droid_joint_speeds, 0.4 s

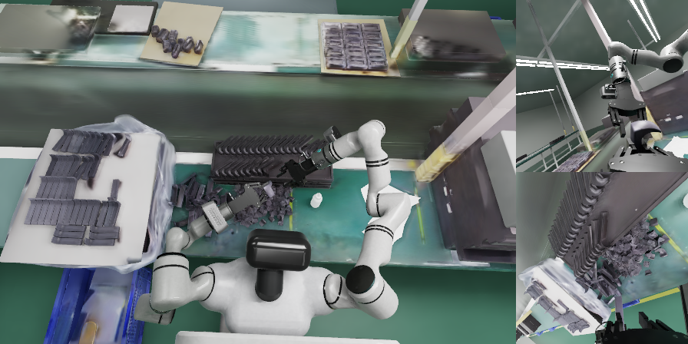R joints 67 86 -77 -62 -90 -111 262, 353 -41 296, -12 66 -74, -67 -60 -44, 32. L joints 15 -116 103 108 64 49 -61, 325 18 286, 55 -82 15, -71 -56 -42, 12. Camera -108 30 1233, 46 2 -89, 6 -100 1

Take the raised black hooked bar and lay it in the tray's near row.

[0.01, -0.06, -0.13, 0.05, 0.18, 0.11, 0.14, 0.51, -0.04, 0.13, 0.11, 0.00, -0.16, -0.14, 0.10, 1.00]
